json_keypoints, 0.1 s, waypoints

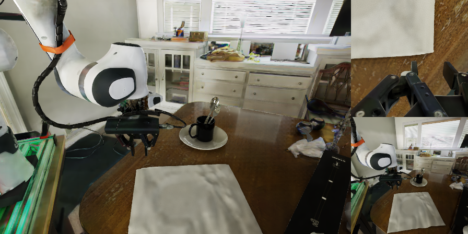R 372 -22 92, 2 7 -100, -93 38 1, 42. Camera 288 -525 473, 35 82 -45, 92 -39 0
{"arm": {"points": [369.7, -30.3, 211.9, 401.1, -34.3, 92.0, 343.4, -10.6, 92.3]}}

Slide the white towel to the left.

{"arm": {"points": [354.6, -34.0, 209.9, 384.2, -43.7, 90.0, 325.8, -22.9, 89.9]}}
